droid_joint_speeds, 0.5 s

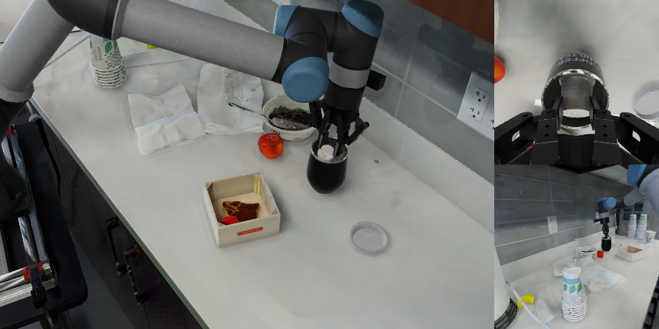R joints -208 -49 66 -101 -98 -53, 687 -258 129, -16 -7 -98, 42 -91 0, 29. Camera 157 -977 925, 30 65 -70, 91 -42 0

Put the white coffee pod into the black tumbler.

[0.00, 0.00, 0.01, -0.02, 0.00, 0.00, 0.95]
